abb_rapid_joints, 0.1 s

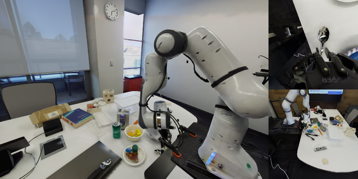R joints 18 45 -1 -147 74 180 49, 265 -9 28, -19 -6 -98, 94 -29 -17, 28. Camera -1 556 657, 68 -65 -34, -68 -73 4
MoveAbsJ [17.9,44.7,-0.7,-147.3,74.1,179.9,48.6], vmax, fine, tool0;
g_MoveTo 28.2;

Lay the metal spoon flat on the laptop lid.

MoveAbsJ [14.4,48.5,1.9,-144.3,76.3,182.0,45.3], vmax, fine, tool0;
g_MoveTo 28.0;
